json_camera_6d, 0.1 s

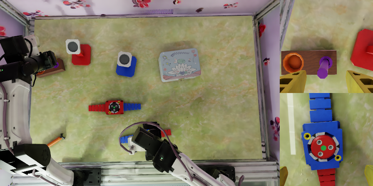R 38 198 773, -19 5 98, -10 -99 4, 92. L -397 -144 742, -12 -35 93, 97 -26 3, 46. Camera 862, 0 -9 -100
{"right": {"position": [0.038, 0.198, 0.773], "rotation": [-0.978, 0.089, -0.190, -0.097, -0.995, 0.035], "gripper": 0.092}, "left": {"position": [-0.397, -0.144, 0.742], "rotation": [-0.230, -0.899, -0.373, 0.966, -0.258, 0.028], "gripper": 0.046}}

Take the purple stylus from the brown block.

{"right": {"position": [0.038, 0.198, 0.773], "rotation": [-0.977, 0.091, -0.191, -0.099, -0.995, 0.034], "gripper": 0.093}, "left": {"position": [-0.404, -0.143, 0.750], "rotation": [-0.246, -0.897, -0.368, 0.961, -0.276, 0.030], "gripper": 0.045}}
